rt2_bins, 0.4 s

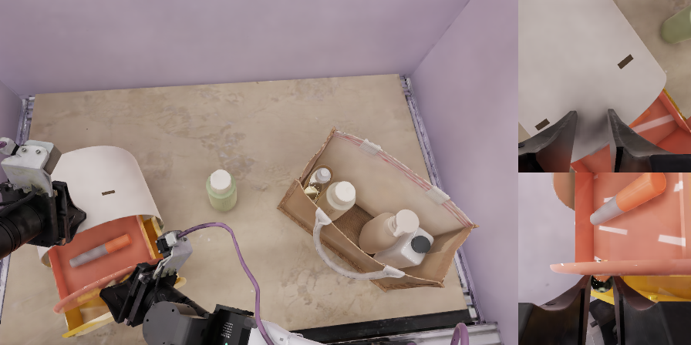R 156 225 216, 51 80 -32, 20 -47 -86, 23. L 283 297 272, 63 -18 -76, -19 -98 7, 31. Camera 139 2 852, 35 -6 -93, -2 -100 5

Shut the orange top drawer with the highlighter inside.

0 152 139 127 129 125 123 253 128 128 128 128 128 129 162
